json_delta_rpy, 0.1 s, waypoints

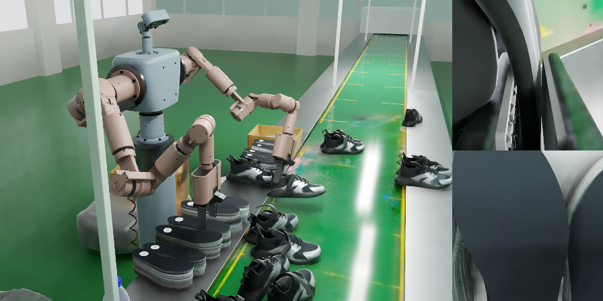R 423 -416 154, 0 0 -100, 1 -100 0, 82. L 528 99 96, -7 -50 -86, -18 -84 51, 9. Camera 948 -1676 890, -32 88 -34, 94 34 0

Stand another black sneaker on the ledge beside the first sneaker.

{"right": {"position": {"x": 0.1, "y": -0.1, "z": 0.2}}, "left": {"position": {"x": -11.1, "y": 13.7, "z": 10.1}, "rotation": {"roll": 9.9, "pitch": 1.8, "yaw": -4.7}, "grip": 0.00}}
